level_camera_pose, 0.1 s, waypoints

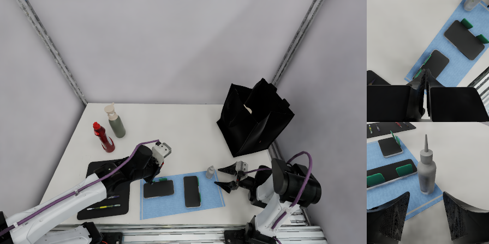R 184 796 304, -93 4 36, 36 1 93, 64. L -91 691 285, 49 71 50, 72 0 -70, 0. Camera 842, 2 79 62, 100 -2 0
R546699326407504536536501593064 L477673321549571550572500430000

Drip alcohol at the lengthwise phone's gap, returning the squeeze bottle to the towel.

R546701328407505536536499593064
